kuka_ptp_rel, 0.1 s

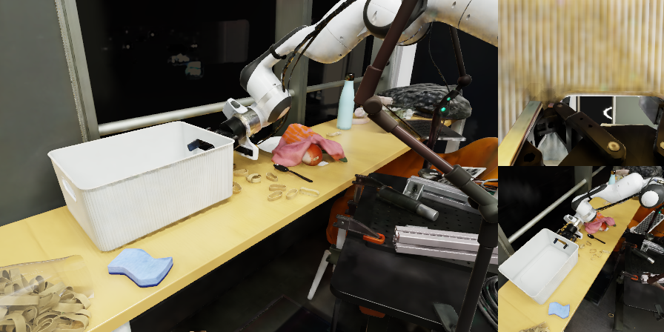R joints -17 66 9 -70 78 111 -133, 777 88 116, 32 91 -27, -94 33 1, 79. Camera 231 794 430, 44 -82 -38, -88 -47 0

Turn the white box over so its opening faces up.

PTP_REL {A1 -0.01, A2 0.11, A3 0.04, A4 -0.03, A5 0.06, A6 0.09, A7 -0.10}
GRIP(88.4)
